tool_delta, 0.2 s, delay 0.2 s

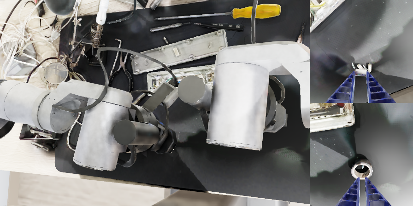R -36 645 29, 0 100 0, 100 0 -8, 11. L -246 652 3, 0 100 -1, 84 -1 -54, 21. Camera 696, -38 92 11, 92 38 0

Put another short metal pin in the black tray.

R500500500500500500499 L502501493500501500493
